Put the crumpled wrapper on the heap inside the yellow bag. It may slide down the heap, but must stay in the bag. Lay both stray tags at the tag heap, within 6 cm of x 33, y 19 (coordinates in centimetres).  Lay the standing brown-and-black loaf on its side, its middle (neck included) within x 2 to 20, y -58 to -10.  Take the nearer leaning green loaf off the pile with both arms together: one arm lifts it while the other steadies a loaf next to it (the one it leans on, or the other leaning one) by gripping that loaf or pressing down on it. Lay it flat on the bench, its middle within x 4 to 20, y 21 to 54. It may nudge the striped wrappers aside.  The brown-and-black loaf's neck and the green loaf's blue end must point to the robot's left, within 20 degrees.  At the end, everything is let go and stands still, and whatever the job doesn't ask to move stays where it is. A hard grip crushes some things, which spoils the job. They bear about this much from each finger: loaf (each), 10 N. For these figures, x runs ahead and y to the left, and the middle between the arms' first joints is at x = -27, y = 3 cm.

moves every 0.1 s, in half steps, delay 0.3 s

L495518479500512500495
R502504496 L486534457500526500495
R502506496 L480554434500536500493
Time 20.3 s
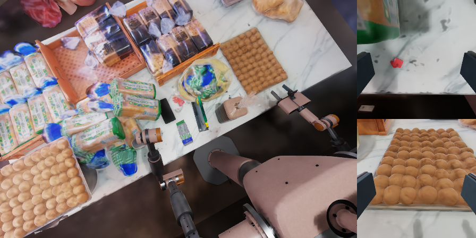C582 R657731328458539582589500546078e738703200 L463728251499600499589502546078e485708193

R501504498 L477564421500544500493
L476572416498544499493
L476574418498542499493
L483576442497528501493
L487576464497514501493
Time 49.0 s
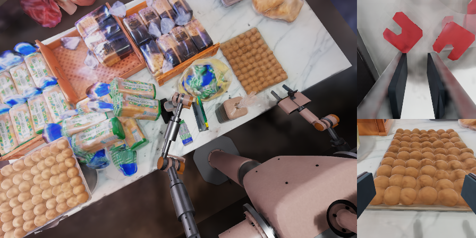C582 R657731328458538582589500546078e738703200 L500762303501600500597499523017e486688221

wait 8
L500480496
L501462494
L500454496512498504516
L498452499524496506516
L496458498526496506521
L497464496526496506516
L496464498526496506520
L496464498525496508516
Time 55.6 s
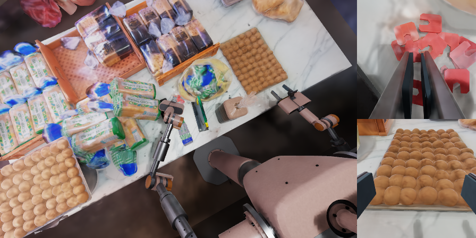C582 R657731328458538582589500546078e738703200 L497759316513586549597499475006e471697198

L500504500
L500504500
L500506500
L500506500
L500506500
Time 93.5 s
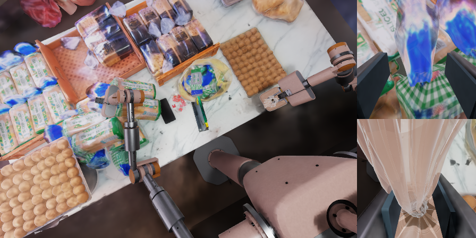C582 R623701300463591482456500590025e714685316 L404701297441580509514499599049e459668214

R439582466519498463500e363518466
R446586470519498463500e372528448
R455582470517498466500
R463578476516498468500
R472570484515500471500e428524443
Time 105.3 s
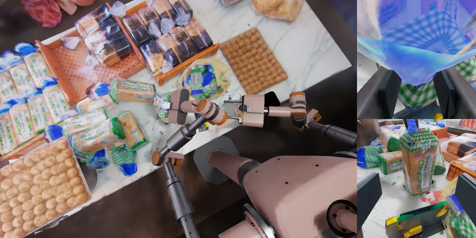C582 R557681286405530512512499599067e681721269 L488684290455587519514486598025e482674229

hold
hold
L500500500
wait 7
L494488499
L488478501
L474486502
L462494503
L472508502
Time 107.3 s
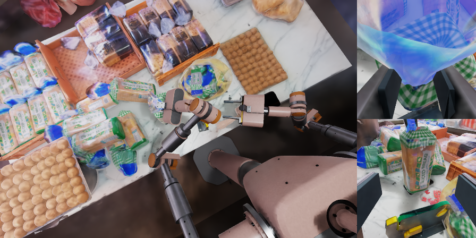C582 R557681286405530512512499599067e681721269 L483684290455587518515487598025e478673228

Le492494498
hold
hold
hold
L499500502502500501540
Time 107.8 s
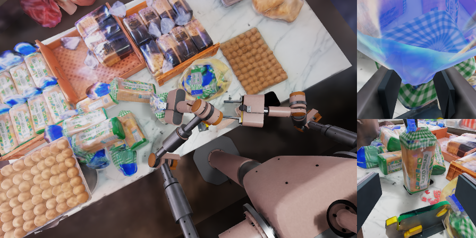C582 R557681286405530512512499599067e681721269 L484684290455587519515486598025e478672228

L499500502502500501540
L500500500500500500525
hold
hold
hold
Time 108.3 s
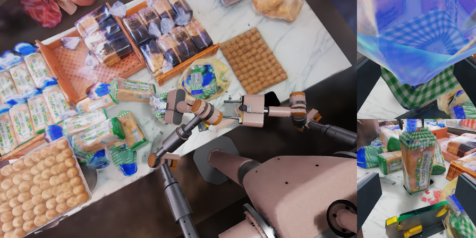C582 R557681286405530512512499599067e681721269 L484685290455587519515486598066e478672228

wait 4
L491476500
L483450503499502497500
L475426505500504496500
L471416503500504496500
L465412507499506497500
L461414510497508496500
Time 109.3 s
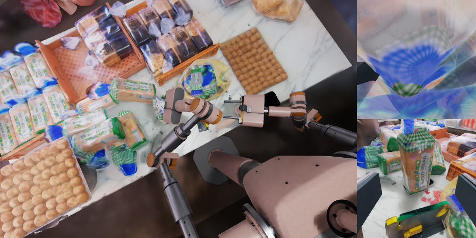C582 R557681286405530512512499599067e681721269 L482679290456588519516486598068e477668229

L442430526495520497495
L427448541494530499495
R476498499501500503500 L413474552493536501494e466466483
R451496500500500504500 L410494557493542501494e472480484
R428492495501498507500 L409510559495542502494
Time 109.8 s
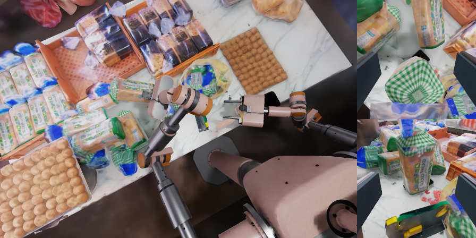C582 R557681286405530512512499599067e680721268 L472660294461590522530490595065e471653231

R418490494500498509500 L410516557495544502494
R413490494500498509500 L416530551495544502494
R413490494500500509500e452482518 L421542545496546503494e482510482
R413490494503500508500e455478526 L430560536501546503494e485536477
R413492494505498507500 L437576531504544502494
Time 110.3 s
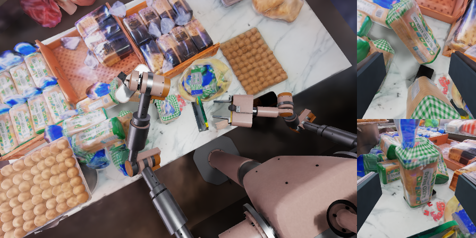C582 R542680286404525512512500599067e671719267 L450660310470590531566497575056e462647225

R412492491503498508500 L446590522505546503494
R412490493500498509500 L452598516506544501494
R424492495500498509500e460470531 L456604511506544501494
R435492496501500507500e468470540 L457604509508544502494e492552467
R463498497 L459604510507540499494e500544478
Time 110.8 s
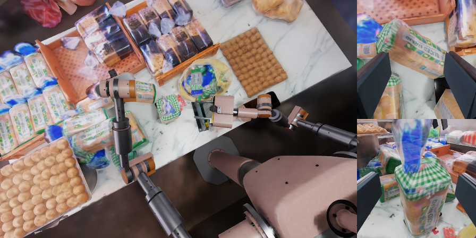C582 R520677285402517512512499599067e659715270 L434677319483588544593499538046e456654217

R487500498 L462604512507538499494
Re504490527 L474594511504526500494
Re505488534 L486586511501514498494
L498576513501506498495
L505568512
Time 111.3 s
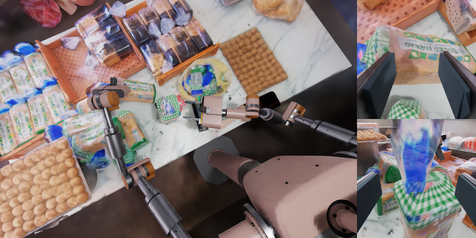C582 R509676284402513511511500599067e653710275 L424702323500585553600500499036e454663211

L505550507
Re507486535 L501536503
Re507484539 L500528500
L502524501
L503518499
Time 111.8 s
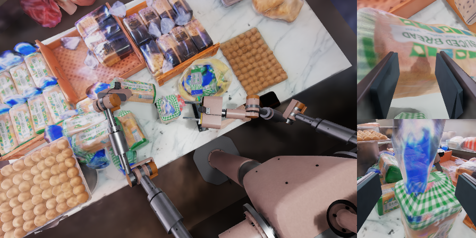C582 R509676284402513511511500599067e654709278 L423718325502584554600500496032e456667211

L504510497
L505508496
L506508496
L505508498
L504506497
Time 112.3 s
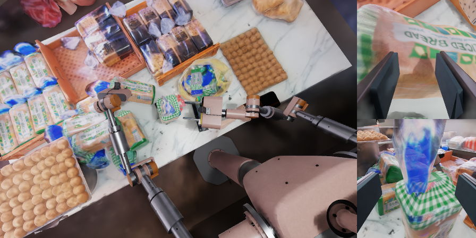C582 R509676284402513511511499599067e654707282 L421720326501583555600501495032e457668211

L504506497
L504506497
R479504498502500501495 L504506497
R457508496504498500495 L505506498
R444514496504498500494 L505506498
R441512497506500501494 L504506497
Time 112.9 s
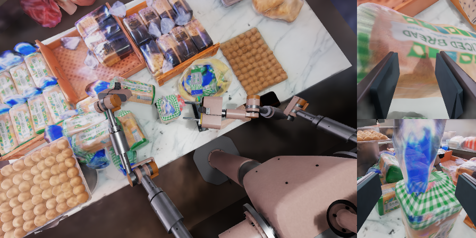C582 R508676284401513511511499599066e654707283 L422720326502583555600501495032e457668211

R446510500504500502494e465468516 L504506497
R453506501502500501494e469466522 L505506498
R457506505503500499494 L505506498
R460506504501500498494 L504504497
R475502501500498500495 L504504497
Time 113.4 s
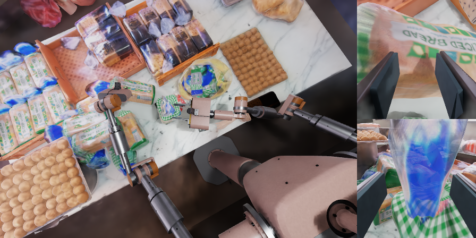C582 R495679284401511511511496599057e646701284 L422720326502583555600501495032e457668211

R491500500 L504506497
L505506498
L504504497
L504506497
L503506499
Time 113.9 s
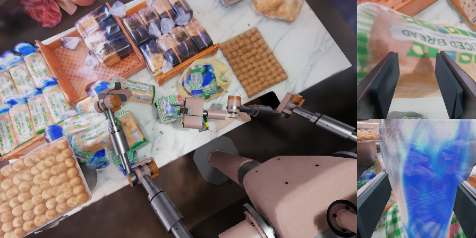C582 R489679284401511511510496599050e641697286 L422720326502584555600501495032e457668211

L503504499
L504504497
L504506497
L504506497
L504504497
R500500504500500500495 L504504497
R502498510500500500495 L503506499
R501500507500502500494 L503506499
R501500503500500500494 L504504497
R500500500500500500494 L505504498
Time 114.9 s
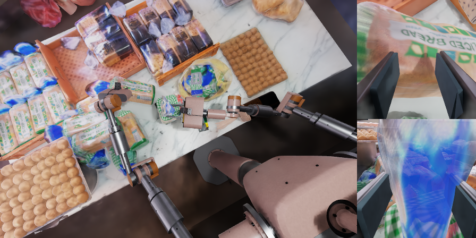C582 R489679285401511511510496599047e641697286 L422721326502584555600501495032e457668211

R500500500500500500494 L504504500
R500500500500500500494 L503504499
R500500500500500500494 L503504499
R500500500500500500494 L504504497
R500500500500500500494 L504504497
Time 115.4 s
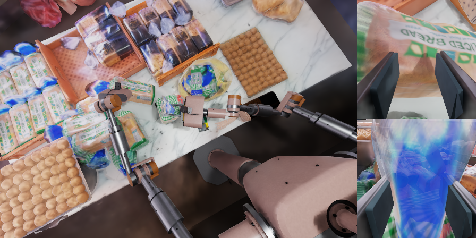C582 R489679286401511511510495599037e641696286 L422721326502584555600501495032e457668211

R500500500500500500494 L503504499
R500500500500500500494 L501504498
R500500500500500500494 L502506496
L503504499
L503504499
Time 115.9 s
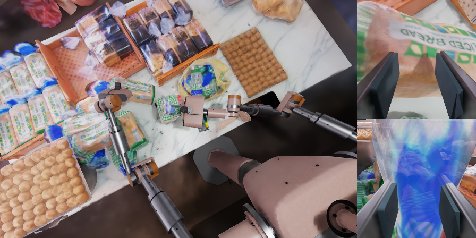C582 R489679286401511511510495599028e641696286 L422721326502584555600501495032e457668211

L503504499
R500500500500500500507 L503504499
L504504497
L504504497
L503504499
L503504499
L503504499
L503504499
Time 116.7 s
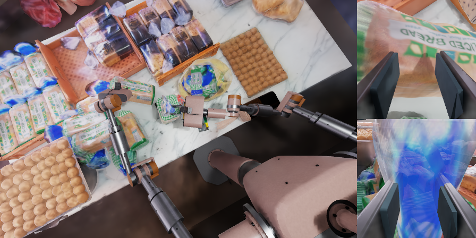C582 R489679286401511511510495599026e641696286 L422721326502584555600501495032e457668211

L503504499
R504478502 L503504499
R506458501 L504504497
R511448492 L504504497
R515438483501502503500 L503504499
R529456456499504506500 L503504499
R538478434498506508500 L503504499
R542494423495506509500e517548439 L503502499
R540498422495506509500e518542442 L503502499
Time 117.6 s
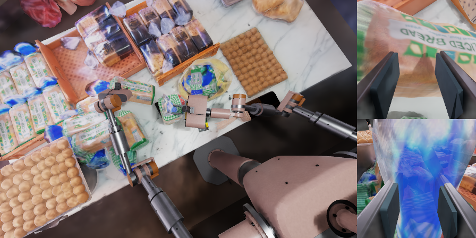C582 R492671284402513513512495599026e641696285 L422721325502584555600501495032e457668211

R536502429502506505500 L504504500
R533510436500506504500 L503504499
R530514441500506504500 L503504499
R527518447500506504500e517520471 L503502499
R517522462503504504500 L504502497
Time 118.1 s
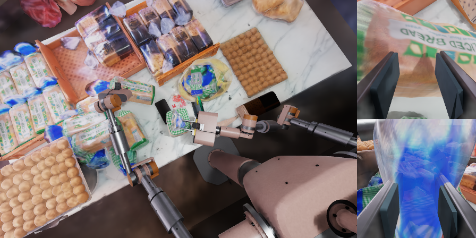C582 R502672266402508518518499598026e645707270 L422721326502584555600501495032e457668211

R511526474 L504504497
R506530488 L503504499
R503530495 L503504499
R505520491 L503504499
R505512485 L503504499
